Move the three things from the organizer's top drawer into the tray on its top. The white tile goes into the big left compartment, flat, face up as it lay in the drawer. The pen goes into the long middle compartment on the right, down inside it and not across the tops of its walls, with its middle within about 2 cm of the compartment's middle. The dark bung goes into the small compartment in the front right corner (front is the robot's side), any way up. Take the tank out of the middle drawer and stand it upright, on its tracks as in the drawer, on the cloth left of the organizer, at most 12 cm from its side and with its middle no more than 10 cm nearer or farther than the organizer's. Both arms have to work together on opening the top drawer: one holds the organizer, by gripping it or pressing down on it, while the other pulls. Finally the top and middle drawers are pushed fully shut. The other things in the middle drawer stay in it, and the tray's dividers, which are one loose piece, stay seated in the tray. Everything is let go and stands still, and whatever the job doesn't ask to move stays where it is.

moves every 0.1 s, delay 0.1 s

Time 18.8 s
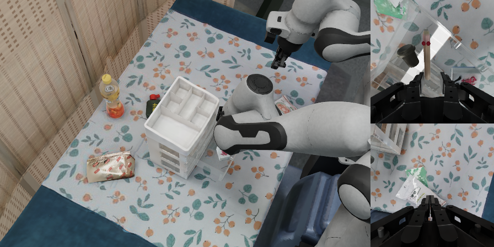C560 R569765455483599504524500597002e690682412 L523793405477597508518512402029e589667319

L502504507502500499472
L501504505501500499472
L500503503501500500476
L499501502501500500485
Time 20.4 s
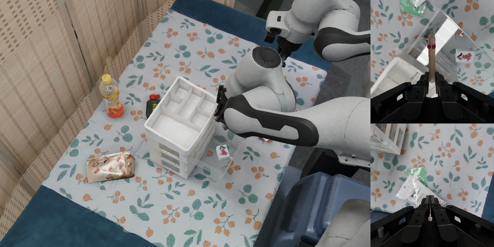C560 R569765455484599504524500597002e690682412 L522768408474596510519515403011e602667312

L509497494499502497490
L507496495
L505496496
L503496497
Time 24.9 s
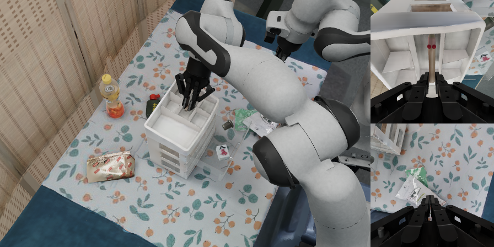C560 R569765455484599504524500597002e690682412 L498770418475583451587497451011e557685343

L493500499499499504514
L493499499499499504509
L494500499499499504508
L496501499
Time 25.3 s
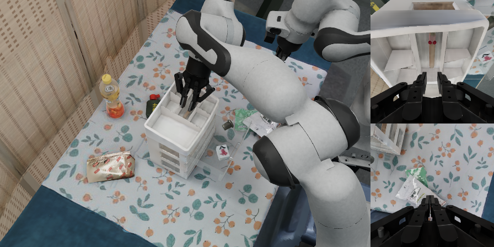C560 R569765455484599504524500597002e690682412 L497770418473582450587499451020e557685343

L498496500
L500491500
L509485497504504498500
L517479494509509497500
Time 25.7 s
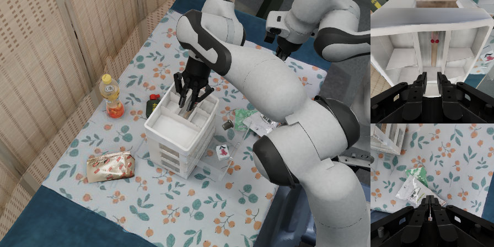C560 R569765455484599504524500597002e690682412 L497770418472582450587500451019e558685343

L528481490514514495500
L536485482516516494500
L540491474517518494506
L542496470516518495506
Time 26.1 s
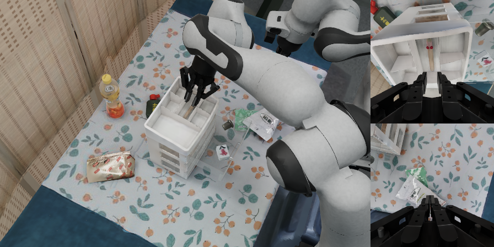C560 R569765455484599504524500597002e690682412 L502767421470589466581505441021e565678336

L542500468516518495506
L541502468516518496500
L540502469516518497505
L539501470517518497500
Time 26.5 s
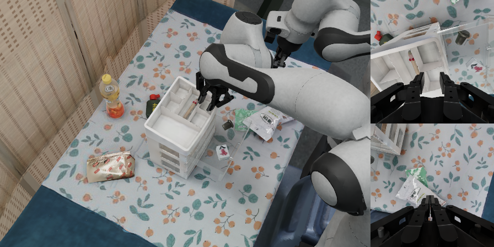C560 R569765455483599504524500597002e690682412 L513767418473596488570511429028e582669324

L537500470517518498500
L536500472518518498500
L536502474518518498505
L535504477517517498505
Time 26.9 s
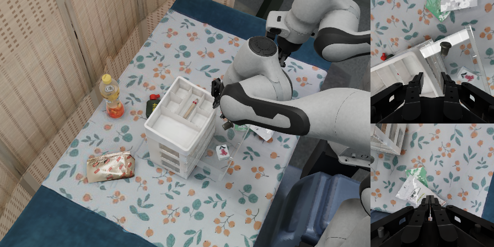C560 R569765455483599504524500597002e690682412 L524769413478597510558521421032e599667315

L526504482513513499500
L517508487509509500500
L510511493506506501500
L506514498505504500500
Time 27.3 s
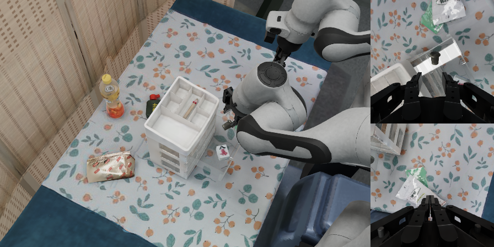C560 R569765455483599504524500597002e690682412 L531771409482595524549530418035e606667307

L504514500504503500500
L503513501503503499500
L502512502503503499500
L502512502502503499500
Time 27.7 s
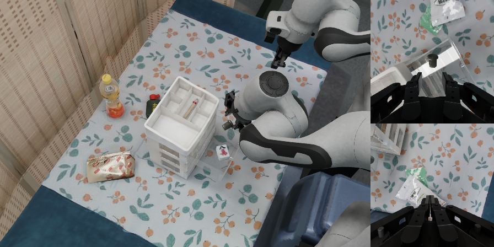C560 R569765455483599504524500597002e690682412 L532774409482595527547533418035e606667307

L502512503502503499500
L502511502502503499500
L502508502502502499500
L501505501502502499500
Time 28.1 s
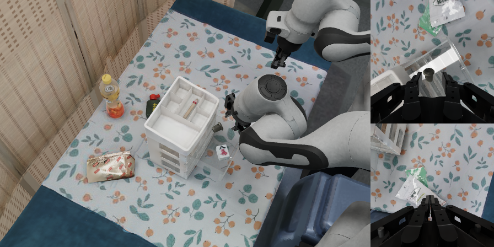C560 R569765455484599504524500597002e690682412 L532777409483594528546533417035e604667308

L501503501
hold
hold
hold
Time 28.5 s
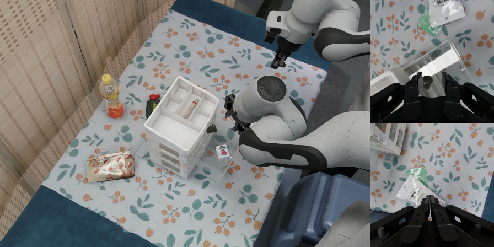C560 R569765455484599504524500597002e690682412 L533778409483594529545533417035e603666308

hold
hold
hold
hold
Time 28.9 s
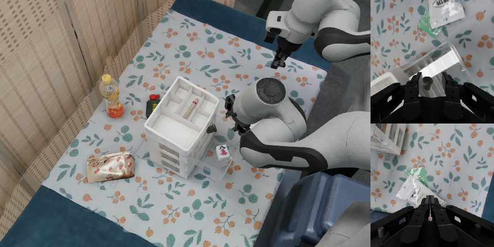C560 R569765455484599504524500597002e690682412 L533778409484594530545534417035e603666308

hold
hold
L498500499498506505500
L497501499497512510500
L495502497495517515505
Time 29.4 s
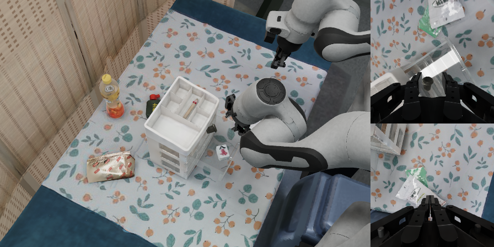C560 R569765455484599504524500597002e690682412 L532778410483594530542535416035e603666308

L495503496494520517505
L495504495493521518505
L494503494493521519500
L492503493493521519500
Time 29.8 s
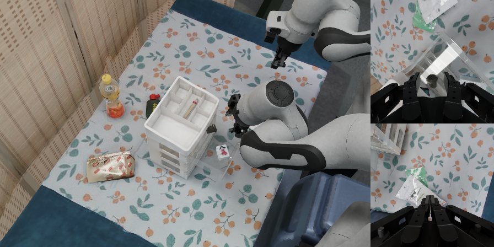C560 R569765455484599504524500597002e690682412 L532779410475592531519536409042e604666309

L491502492492521519500
L491502492492520520500
L491501492492520520500
L491501491493520520506
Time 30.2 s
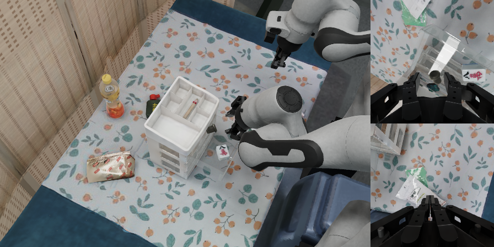C560 R569765455484599504524500597002e690682412 L530780409466588532493531405043e605667310

L491500490493521520506
L490500489493521520506
L490500489492520520500
L491500489492520520500
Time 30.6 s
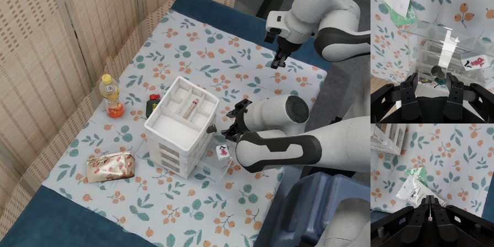C560 R569765455484599504524500597002e690682412 L529781409458583536467523409050e607667314

L491501489492520521500
L491501489492520521500
L490503488491520521500
L491503488492513516500
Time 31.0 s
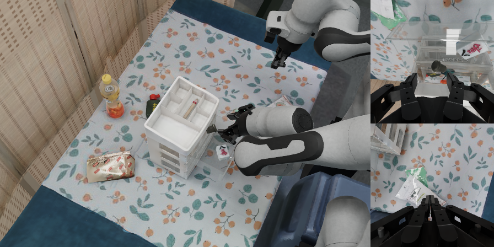C560 R569765455484599504524500597002e690682412 L527781409452576543445512418051e612669320

L493503489494507511500
L495502491495502507500
L496502494496501504500
L496503494497500503500
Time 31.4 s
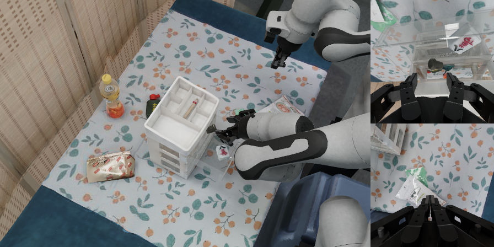C560 R569765455484599504524500597002e690682412 L526781407449573545437504422051e617671324

L496503494497500502500
L497503495498500502500
L498502497
hold
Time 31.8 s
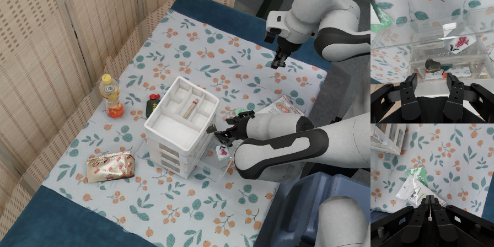C560 R569765455484599504524500597002e690682412 L525781406447573543436500423051e618672325

hold
hold
hold
hold
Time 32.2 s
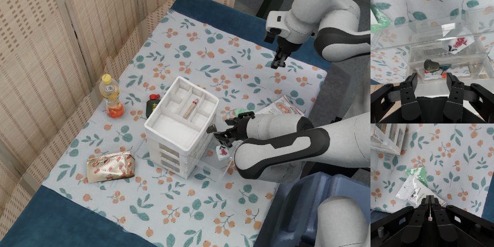C560 R569765455484599504524500597002e690682412 L525782406447573543437499423051e619673326

hold
hold
L493512506
L485523512500502499500
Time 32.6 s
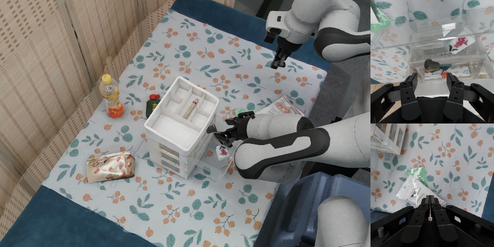C560 R569765455484599504524500597002e690682412 L525782406447573543437500423051e618673328

L484522511
L478521516
L476519521
L480515522
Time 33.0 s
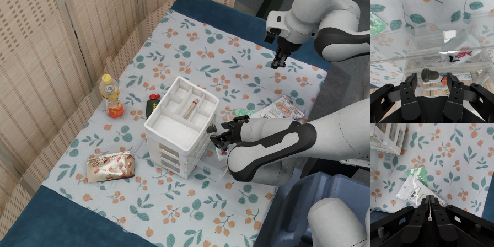C560 R569765455484599504524500597002e690682412 L522790407448574543436500423051e614676338

L482510520
L487502515
L491496512
L496496509
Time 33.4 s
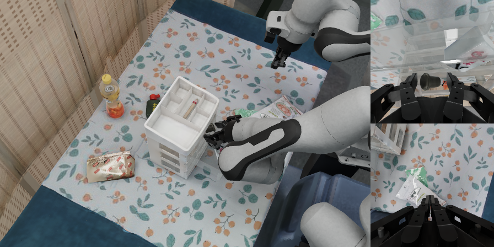C560 R569765455484599504524500597002e690682412 L518795410449574544436501423051e608678346

L498496507
L498496507
L499496507
L498496506500501502460
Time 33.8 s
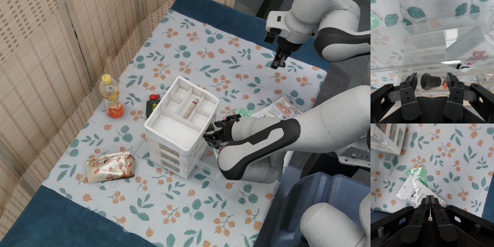C560 R569765455484599504524500597002e690682412 L517794411449574544436501423051e608679347

L497497504499500502460
L497497501499500501460
L498499500499500501463e498498497
L502497497499499500463
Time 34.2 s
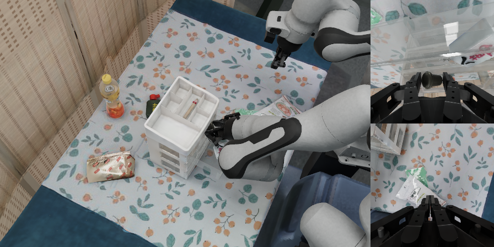C560 R569765455484599504524500597002e690682412 L517794413448573545435500424037e609679347

L506495494499499499463
L518482487
L527470480
L528458479501500497490
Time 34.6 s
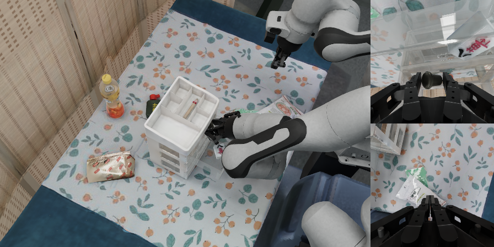C560 R569765455484599504524500597002e690682412 L517790412445572543436497423037e611677343

L527453481501501496490e513473411
L521445488502502496490e503476405
L514438494502502497490e496481403
L509451498502502497490e493487425
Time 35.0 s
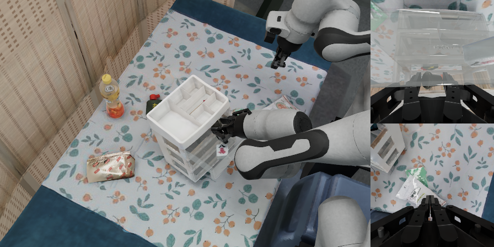C560 R569765455484599504524500597002e690682412 L523778407446573542437497423037e617671324

L505463499502502499490e493492448
L501472502503501500490
L498479504503500501490
L496482505503499502490
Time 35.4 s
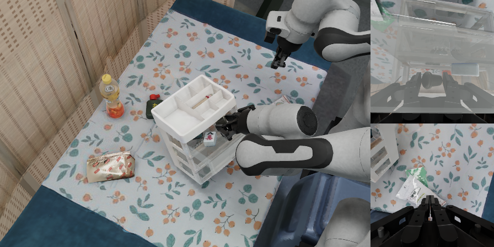C560 R569765455484599504524500597002e690682412 L525772405449575542435499424037e614669309

L496482506503499502490
L496482506504500503490
L496483506503500503490
L497486504502500502490
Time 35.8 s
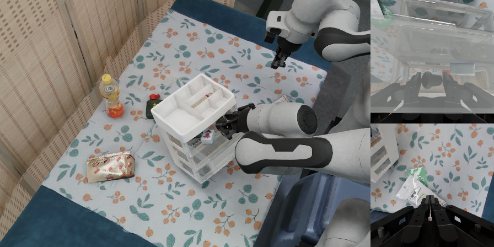C560 R569765455484599504524500597002e690682412 L525770406449575543436500424037e614668308

L498491501
L500497499
L501501498
L501503498
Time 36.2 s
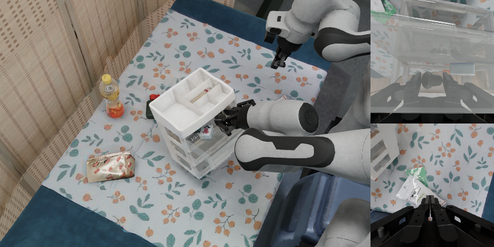C560 R569765455484599504524500597002e690682412 L524767407448573544435500424037e615668307

L501504498
L501503499
L501503499
L501502499
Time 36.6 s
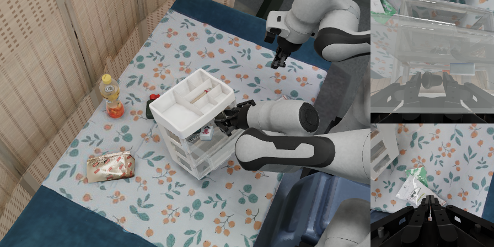C560 R569765455484599504524500597002e690682412 L524767407448573544436500423037e615668306

L501502499
L500502500
L499502501501499500490
L498502502
L496503503
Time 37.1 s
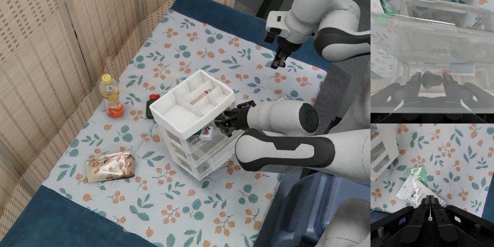C560 R569765455484599504524500597002e690682412 L524768406448574543436500423037e615669307

L493503504501498501490
L491502506
L490502508501498501490
L488501510502498500490
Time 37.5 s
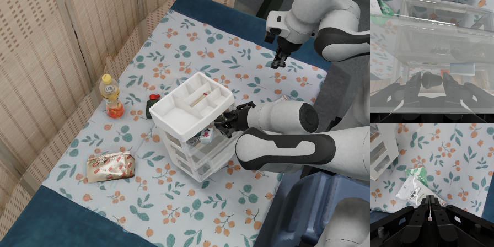C560 R569765455484599504524500597002e690682412 L524770406447574541438499422037e616669310

L487500512502497500490
L486501514502497500490
L486502515502497500490
L485503516503497499490
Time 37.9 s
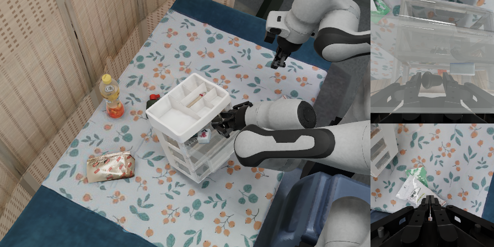C560 R569765455483599504524500597002e690682412 L521771407445574539440497420037e617670314

L485503516503497499490
L484502516503497499490
L483501517503497499490
L483501517503496499490
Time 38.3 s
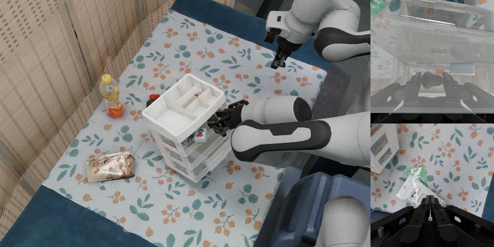C560 R569765455483599504524500597002e690682412 L518773409443574536443497418037e616670320

L482500518503496499490
L482500518504496499490
L482499518504496499490
L482498518504496499490
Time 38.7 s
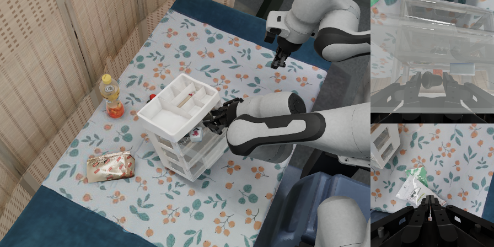C560 R569765455483599504524500597002e690682412 L515775411441574534447496415037e615671326

L482497518504495499490
L482496518504495499490
L482495518504495499490e483500512
L481494517503495499490e483500510
